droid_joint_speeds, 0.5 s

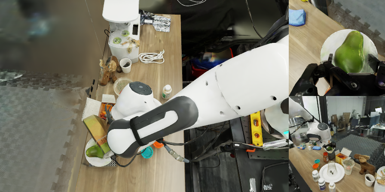R joints 23 49 -10 -94 74 161 90, 746 188 117, 44 37 -82, 64 -77 0, 71. Camera 571 318 854, 3 -45 -89, -100 -7 0

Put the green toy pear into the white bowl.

[0.00, -0.12, -0.01, -0.12, -0.01, -0.01, -0.02, 0.12]
